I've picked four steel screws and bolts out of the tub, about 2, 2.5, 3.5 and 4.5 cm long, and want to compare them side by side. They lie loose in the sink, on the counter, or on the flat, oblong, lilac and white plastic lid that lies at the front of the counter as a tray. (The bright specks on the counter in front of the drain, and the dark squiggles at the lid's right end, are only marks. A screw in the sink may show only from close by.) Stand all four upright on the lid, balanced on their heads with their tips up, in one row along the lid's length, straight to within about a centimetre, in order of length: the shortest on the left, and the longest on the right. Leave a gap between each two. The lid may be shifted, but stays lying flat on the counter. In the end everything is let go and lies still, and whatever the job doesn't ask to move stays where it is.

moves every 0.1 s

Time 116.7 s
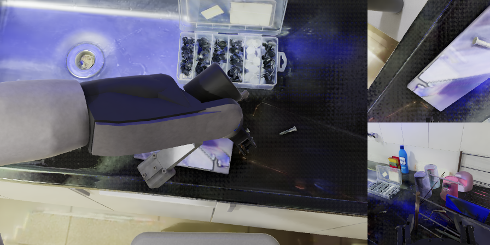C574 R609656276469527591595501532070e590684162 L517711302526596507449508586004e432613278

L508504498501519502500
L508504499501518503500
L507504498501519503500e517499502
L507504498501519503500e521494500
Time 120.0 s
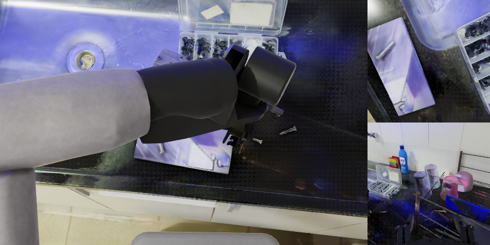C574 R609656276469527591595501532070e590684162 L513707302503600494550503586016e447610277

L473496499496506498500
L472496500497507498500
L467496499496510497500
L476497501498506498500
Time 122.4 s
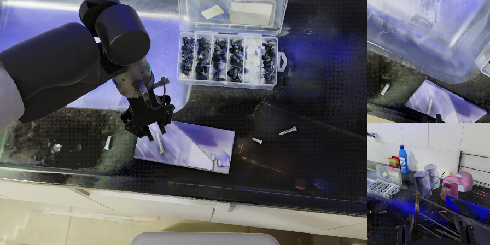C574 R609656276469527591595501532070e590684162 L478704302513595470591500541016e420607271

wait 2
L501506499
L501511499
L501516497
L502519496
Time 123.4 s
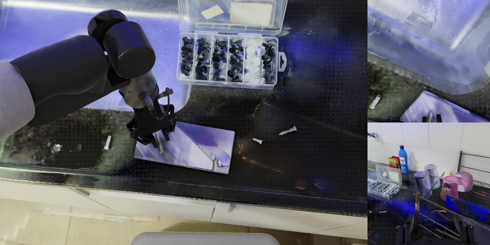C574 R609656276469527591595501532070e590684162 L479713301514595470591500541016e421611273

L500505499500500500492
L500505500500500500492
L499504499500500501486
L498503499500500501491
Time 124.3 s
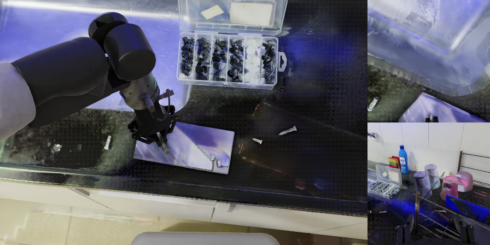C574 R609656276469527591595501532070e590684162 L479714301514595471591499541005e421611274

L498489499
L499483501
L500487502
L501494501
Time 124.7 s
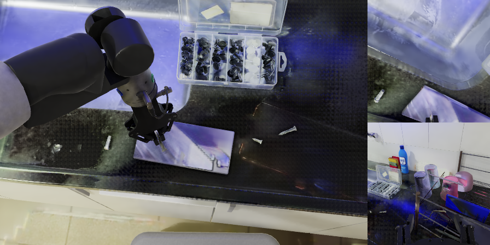C574 R609656276469527591595501532070e590684162 L479710301513595470591500542005e420609272

L501498500
L501498500
L501498500
L501498501
L500499500
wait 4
L501496500496492499509
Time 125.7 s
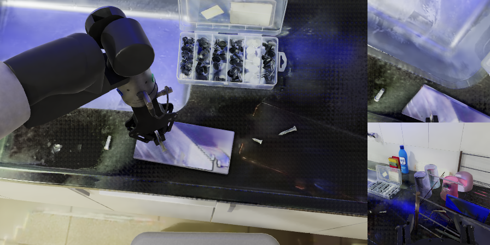C574 R609656276469527591595501532070e590684162 L479710300513595471591500541005e420609272

L502493500492485498500
L501493501492482498500
L502496498491481499500
L503496497490481499500
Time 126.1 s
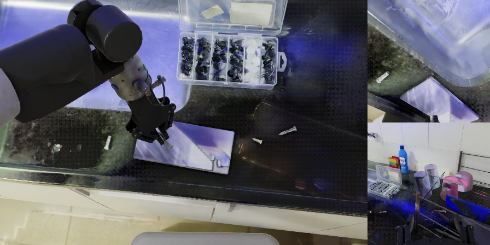C574 R609656276469527591595501532070e590684162 L481706300525590463576505564005e418610272

L505498497490482499500e488512501
L506499497491482499500e487514501
L509499495490482498500
L508499495490483499500
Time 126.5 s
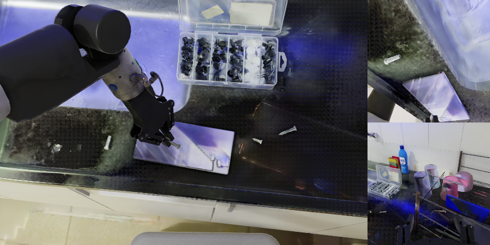C574 R609656276469527591595501532070e590684162 L484704298536584459557514581005e414614272

L508501496490483500500
L508502497490482500500
L507502496490482500500e487514499
L506502495490483501500e486515498
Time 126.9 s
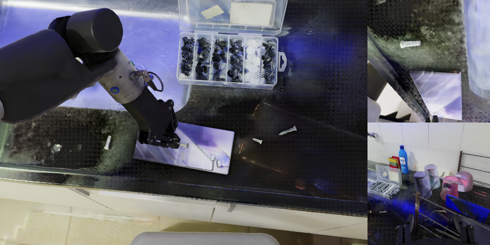C574 R609656276469527591595501532070e590684162 L487704297546579459535526590005e411617272

L509501495489483500500
L509502496489483500500
L507502496489483501500
L506502495489483502500
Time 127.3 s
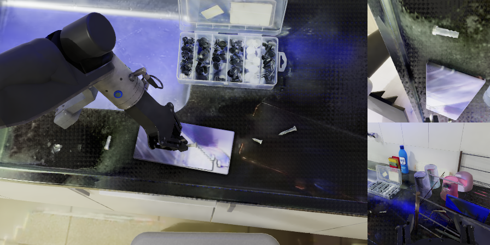C574 R609656276469527591595501532070e590684162 L491704295556573460511541591005e407621271

L506502496488483502500e489513497
L506503496488484502500e488515497
L508502496488484501500
L507502495488484502500
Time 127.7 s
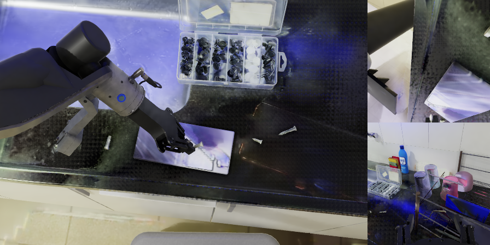C574 R609656276469527591595501532070e590684162 L494704294563568463488556582005e403624270

L506502496488484502500
L506502496487485503500
L506502496487485503500
L506502496487485503500
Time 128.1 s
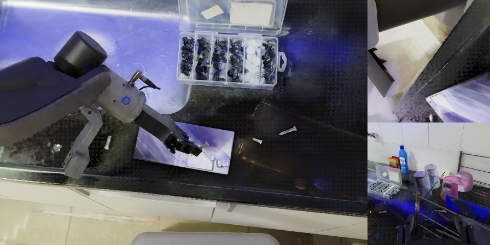C574 R609656276469527591595501532070e590684162 L497704293568565466468568566005e401626269

L505503496486486503500
L505503496486486504500
L504504496486486504500
L503504496486487504500
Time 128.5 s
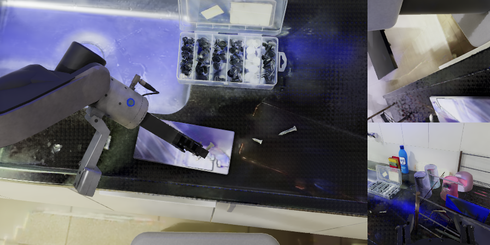C574 R609656276469527591595501532070e590684162 L499704292572562468455577546005e400627268

L503503497485487505500
L504503497485488505500
L504504497485488505500
L503504497485488505500e502500502
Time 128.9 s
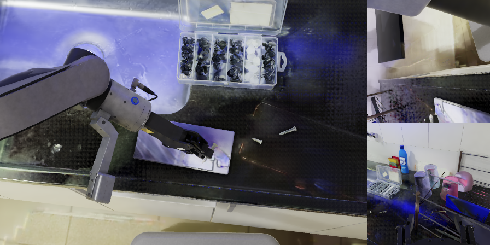C574 R609656276469527591595501532070e590684162 L502704291574559469442580515005e402625269

L502504497485489506500e501502501
L503502496484490504500
L503504496484490504500
L502505498484490505500
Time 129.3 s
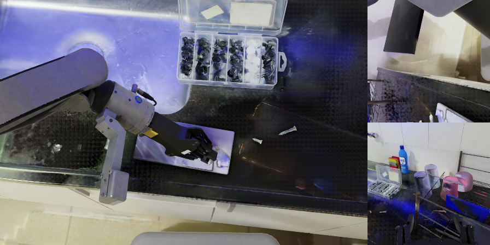C574 R609656276469527591595501532070e590684162 L504704290576556467438577486005e404624270

L502504499483490506500e504502504
L502504498483491506500e502507503
L503503498483491504500
L503505498483492504500
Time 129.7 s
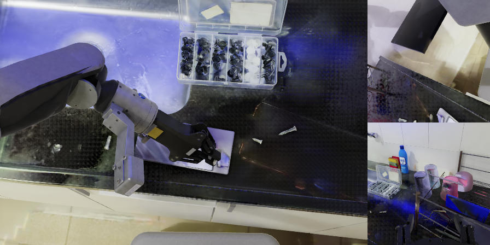C574 R609656276469527591595501532070e590684162 L505704290577553464436567462005e406624272

L501506498482492505500e506505505
L501505498482493505500e502510504
L502504499482493503500
L502504499482493503500
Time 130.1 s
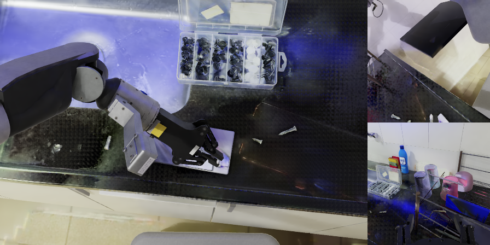C574 R609656276469527591595501532070e590684162 L506705289578547460438551440005e409625274

L501506498481494504500e500515504
L501507497481494504500e495522502
L502504499480493502500
L501504499480495502500
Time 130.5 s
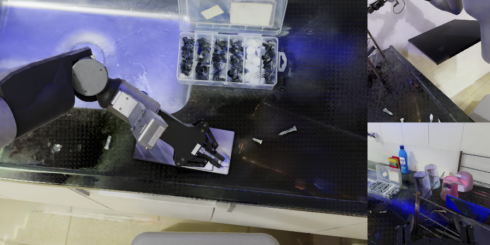C574 R609656276469527591595501532070e590684162 L507706289580538454443525422005e409632275

L501506499481495503500e496525501
L501506498480496503500e492529499
L501503499479495501500
L501505500488497500500
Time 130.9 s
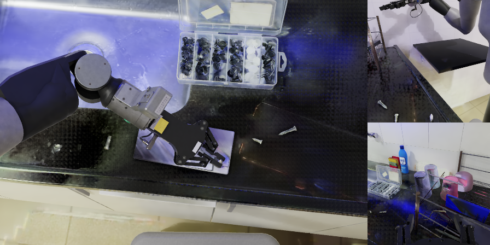C574 R609656276469527591595501532070e590684162 L507707289582529450447501415005e408640276

L500507499497499500500
L501504499e496509498
L501502499e496508498
hold
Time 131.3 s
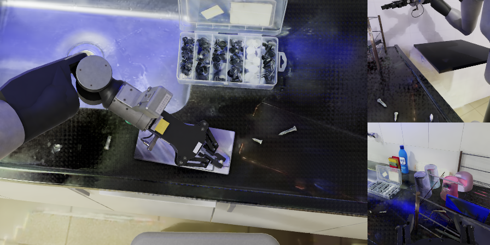C574 R609656276469527591595501532070e590684162 L508708289582528450448501415005e407643275

L499502499
L499502499
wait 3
L499501500500500500514
L500501500500500500512
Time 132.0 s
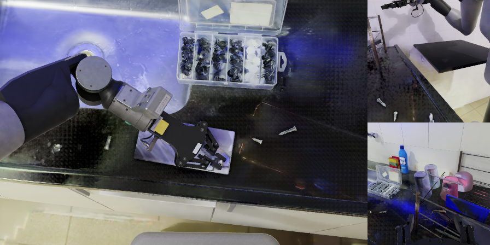C574 R609656276469527591595501532070e590684162 L508708288582528450448501415012e407643275

L499498501500500500508
L497495502
L494490505
L491486507
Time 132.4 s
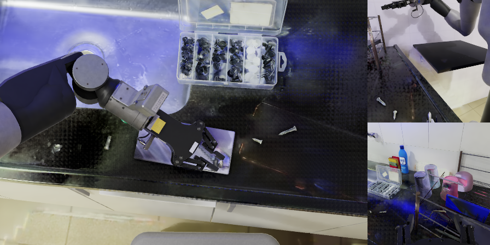C574 R609656276469527591595501532070e590684162 L506707289582528450448500415016e406643275

L495489515501499502500e496497497
L500493522502498505500e502497501
L508497524503497507500
L513501521503496509500
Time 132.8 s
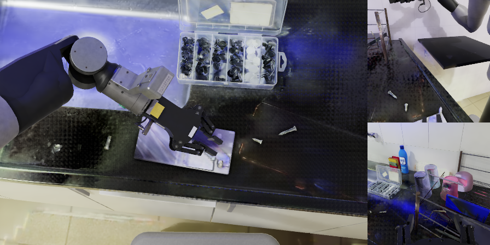C574 R609656276469527591595501532070e590684162 L506706296581536453451496413016e407640275

L516501519504496510500
L515502515503496510500
L510500508502498506500
L509500505503498505500
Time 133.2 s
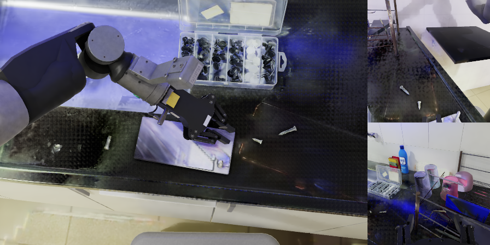C574 R609656276469527591595501532070e590684162 L511707301578546458455494411016e411636277

L509501507504497506500
L509498505503497506500
L508499504502499500500
L507499503502500495500e498510501
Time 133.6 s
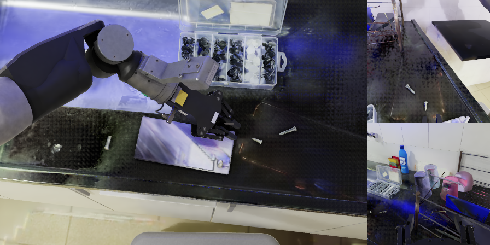C574 R609656276469527591595501532070e590684162 L514707303577551463459496409016e413634277

L507501503502500494500e497514500
L506499503501499495500
L506500502501500496500
L506501502501500496500
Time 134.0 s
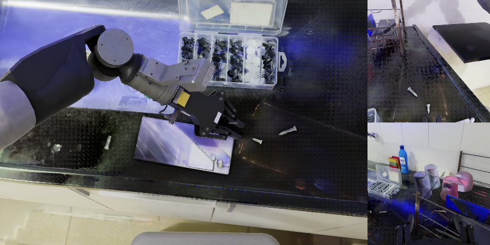C574 R609656276469527591595501532070e590684162 L516708304580547463459499409016e412638278

L505501501500500497500
L503500500
L502498500
L502497500
